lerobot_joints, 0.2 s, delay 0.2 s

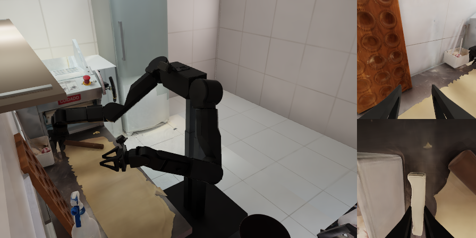R joints -62 -2 -36 -36 -6 -70 50, 609 -339 47, 23 -9 -97, -97 6 -24, 17. L joints 16 -24 -11 106 35 -12 -31, 502 157 216, 85 -52 -9, -53 -85 0, 44. Camera 733 1026 867, -50 -72 -48, -82 57 0
{"right_j1.pos": -61.8, "right_j2.pos": -1.7, "right_j3.pos": -36.2, "right_j4.pos": -36.0, "right_j5.pos": -6.0, "right_j6.pos": -70.1, "right_j7.pos": 49.6, "right_grip.pos": 17, "left_j1.pos": 16.1, "left_j2.pos": -24.3, "left_j3.pos": -10.9, "left_j4.pos": 106.4, "left_j5.pos": 35.2, "left_j6.pos": -11.8, "left_j7.pos": -31.4, "left_grip.pos": 44}

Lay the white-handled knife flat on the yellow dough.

{"right_j1.pos": -56.3, "right_j2.pos": -4.3, "right_j3.pos": -32.4, "right_j4.pos": -47.1, "right_j5.pos": -2.9, "right_j6.pos": -68.1, "right_j7.pos": 57.9, "right_grip.pos": 13, "left_j1.pos": 16.1, "left_j2.pos": -24.3, "left_j3.pos": -10.9, "left_j4.pos": 106.4, "left_j5.pos": 35.2, "left_j6.pos": -11.8, "left_j7.pos": -31.4, "left_grip.pos": 43}
